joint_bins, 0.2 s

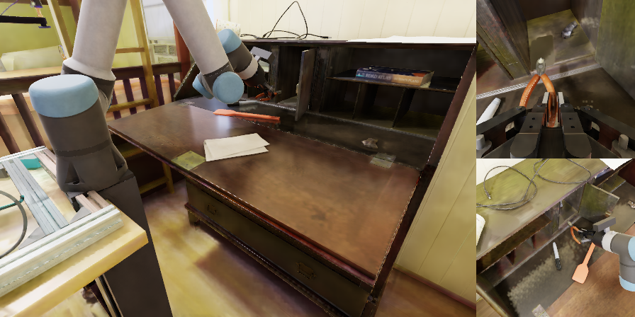R joints -206 -64 130 -202 -71 -4, 621 -65 65, 76 -2 -65, -16 -97 -17, 9. Camera -102 -600 272, 63 61 -48, 69 -72 -1

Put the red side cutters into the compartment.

129 130 123 133 128 126 0
